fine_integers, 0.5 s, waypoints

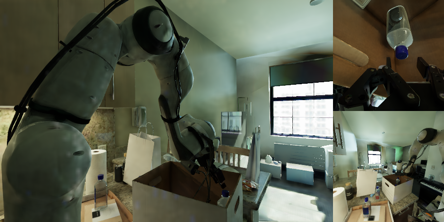R 622 -109 223, 37 -34 -86, 65 76 -1, 52. Camera -111 -358 547, 80 60 0, 60 -80 -1
62177,-10863,22305,9083,24785,-2637,5171

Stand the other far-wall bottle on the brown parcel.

64329,-12263,17782,9113,24776,-2509,5166
